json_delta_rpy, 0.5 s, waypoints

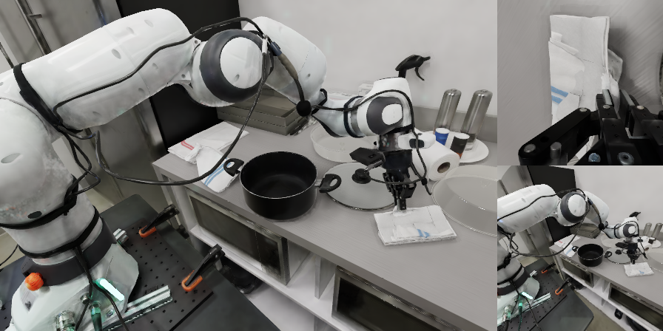R 670 -317 47, -21 -32 -92, 61 69 -38, 9. Camera 33 -464 609, 53 64 -56, 71 -69 -12

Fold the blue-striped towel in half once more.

{"arm": {"position": {"x": -0.7, "y": 1.9, "z": 2.1}, "rotation": {"roll": 0.3, "pitch": 0.4, "yaw": -0.1}, "grip": 0.35}}
